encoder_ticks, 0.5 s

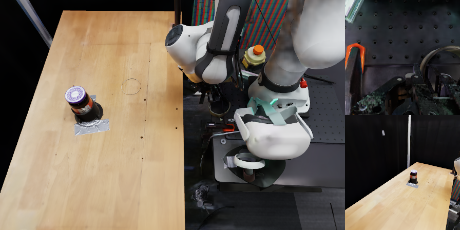R joints -3 8 4 -167 1 144 -1, 170 6 15, -53 1 -85, 1 100 1, 19. Camera 320 480 745, 3 -46 -89, -100 -7 0
2017,2136,2088,143,2060,3683,2041,19

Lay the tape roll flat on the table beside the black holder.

2018,2143,2086,150,2053,3680,2048,0
